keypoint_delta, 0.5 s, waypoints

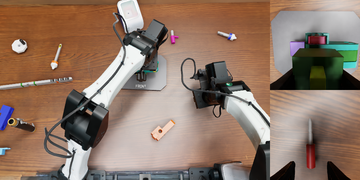R 253 843 244, -4 98 21, 97 -1 23, 40. L 26 777 358, 0 97 26, 100 1 -4, 46. Camera 896, 0 95 31, 100 0 0

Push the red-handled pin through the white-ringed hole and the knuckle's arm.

R499534497494502485502504489 L500500500455500502546500498
